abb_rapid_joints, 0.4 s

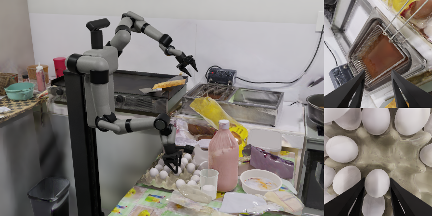R joints 1 3 -2 -106 7 86 5, 474 -191 47, 30 0 -95, 2 -100 1, 40. L joints -52 109 -49 -140 43 43 -9, 396 367 367, 60 16 -78, -59 -56 -58, 45. Camera 898 -1602 888, -31 89 -34, 94 33 0
T_ROB_R: MoveAbsJ [1.2,3.3,-1.5,-106.0,7.2,86.1,4.9], vmax, fine, tool0;
T_ROB_R: g_MoveTo 40.3;
T_ROB_L: MoveAbsJ [-51.7,109.1,-49.3,-140.3,43.3,43.1,-8.6], vmax, fine, tool0;
T_ROB_L: g_MoveTo 44.8;

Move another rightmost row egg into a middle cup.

T_ROB_R: MoveAbsJ [1.1,3.5,-1.6,-104.4,7.0,84.7,4.5], vmax, fine, tool0;
T_ROB_R: g_MoveTo 53.5;
T_ROB_L: g_MoveTo 45.0;
